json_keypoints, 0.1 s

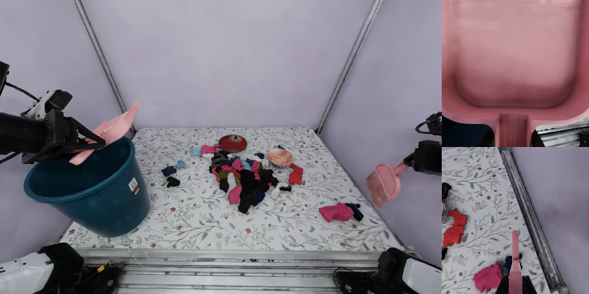R 214 -480 273, 65 -18 -74, -28 -96 -2, 8. L 180 296 355, 61 -37 -70, 1 -88 47, 25. Camera -92 8 579, 77 2 -64, 2 -100 -1
{"right": {"points": [135.7, -458.8, 361.8, 217.9, -466.8, 273.7, 210.3, -493.3, 273.2]}, "left": {"points": [106.9, 339.8, 439.5, 180.0, 275.7, 365.6, 179.7, 315.9, 344.4]}}

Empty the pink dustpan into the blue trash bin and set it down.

{"right": {"points": [135.7, -458.8, 361.8, 216.9, -470.4, 273.6, 211.3, -489.6, 273.3]}, "left": {"points": [119.8, 322.6, 431.0, 187.8, 268.9, 347.3, 192.0, 287.5, 341.2]}}
